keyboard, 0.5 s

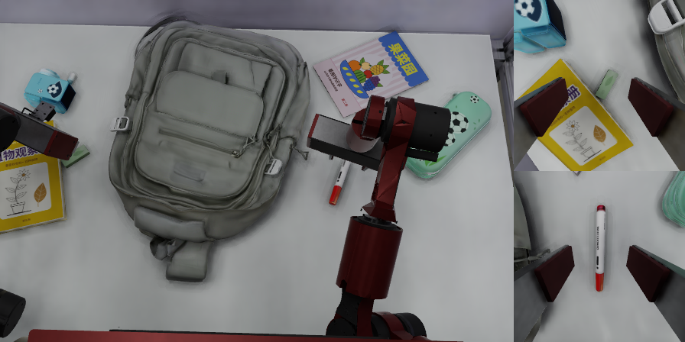R 174 899 358, 7 98 19, 94 0 -35, 57. L -379 890 395, 12 96 25, 90 0 -44, 65. Camera 969, 0 94 35, 100 0 0

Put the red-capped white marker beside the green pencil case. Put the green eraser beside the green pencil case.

R> a3 x1 L> d4 f4 s2 e9 x8
